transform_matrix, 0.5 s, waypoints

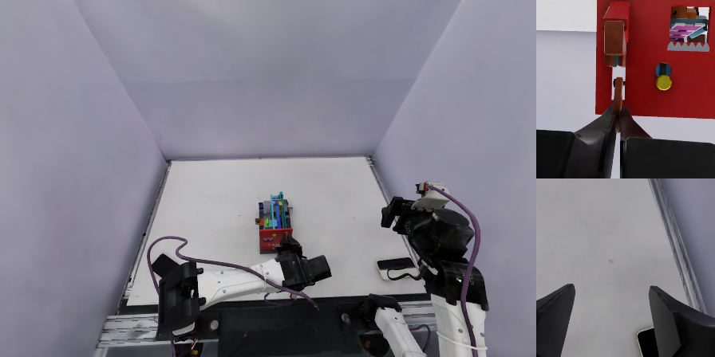R 239 -356 322, 91 -19 -37, -21 -98 0, 68. L 226 -33 183, 71 0 -70, 1 100 2, 5. Camera -55 41 878, 62 -2 -79, -4 -100 0
right matrix: 0.363 -0.206 0.909 0.239 -0.072 -0.979 -0.193 -0.356 0.929 0.005 -0.370 0.322; gripper: 0.068
left matrix: -0.703 0.013 0.712 0.226 0.022 1.000 0.004 -0.033 -0.711 0.019 -0.703 0.183; gripper: 0.005

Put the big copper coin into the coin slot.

right matrix: 0.356 -0.207 0.912 0.240 -0.075 -0.978 -0.192 -0.356 0.932 0.000 -0.363 0.323
left matrix: -0.705 0.009 0.709 0.228 0.013 1.000 0.001 -0.034 -0.709 0.010 -0.705 0.177; gripper: 0.000
